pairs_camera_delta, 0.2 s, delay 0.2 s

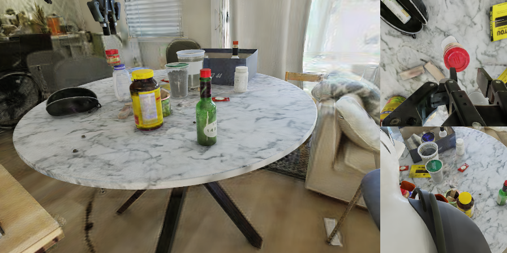R -276 -327 762, 2 89 46, 35 -44 83, 33. Camera 280, -5 -89 -44

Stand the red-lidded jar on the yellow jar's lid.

position x=-5 y=+9 z=+0 rotation rx=-1.1 ry=+1.3 rz=-1.4 grip=-1
